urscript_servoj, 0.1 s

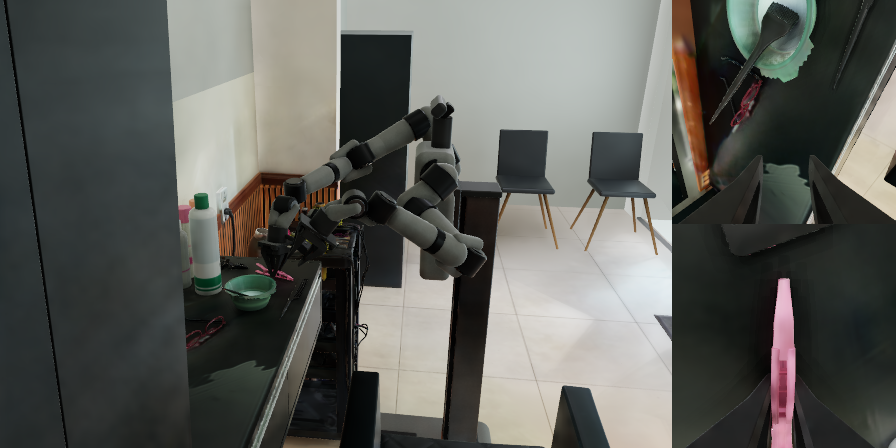R joints -62 -31 -61 -41 -36 -10 -71, 439 309 190, 8 20 -98, 33 92 21, 12. L joints 43 63 92 -119 1 -5 -86, 327 537 339, 60 13 -79, -77 -16 -61, 29. Camera 54 1790 891, 13 -93 -34, -99 -14 0
servoj([-1.0868, -0.5490, -1.0722, -0.7091, -0.6243, -0.1742, -1.2463]) # right
rq_move(220) # right
servoj([0.7518, 1.0924, 1.6050, -2.0759, 0.0109, -0.0914, -1.5079]) # left
rq_move(172) # left

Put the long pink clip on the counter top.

servoj([-1.0831, -0.5585, -1.0596, -0.6934, -0.6316, -0.1832, -1.2524]) # right
rq_move(173) # right
rq_move(169) # left
